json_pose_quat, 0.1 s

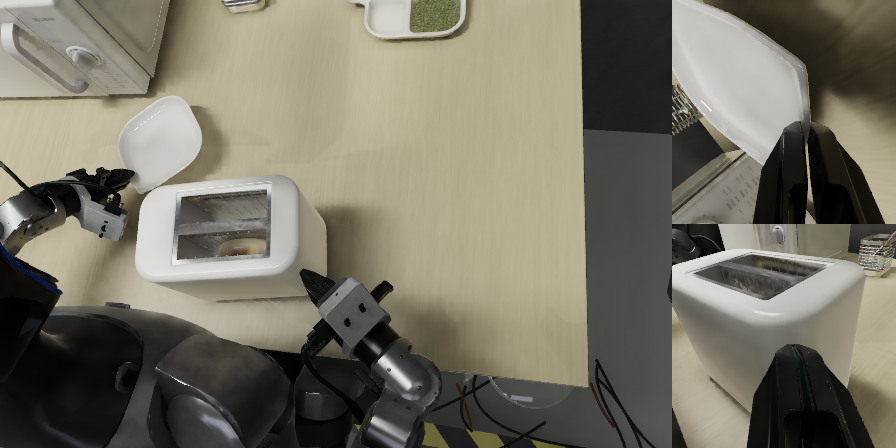R 124 -139 153, 60 79 -12, 78 -61 -11, 0. L 282 219 41, 64 -29 -71, -47 58 -67, 3. Camera 29 -298 713, 27 22 -94, 12 -97 -20
{"right": {"position": [0.124, -0.139, 0.153], "rotation": [0.327, -0.686, -0.296, -0.578], "gripper": 0.000}, "left": {"position": [0.282, 0.219, 0.041], "rotation": [0.257, -0.364, 0.850, -0.281], "gripper": 0.003}}

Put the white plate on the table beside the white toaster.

{"right": {"rotation": [0.327, -0.686, -0.297, -0.578]}, "left": {"position": [0.283, 0.178, 0.037], "rotation": [0.217, -0.243, 0.900, -0.288], "gripper": 0.000}}
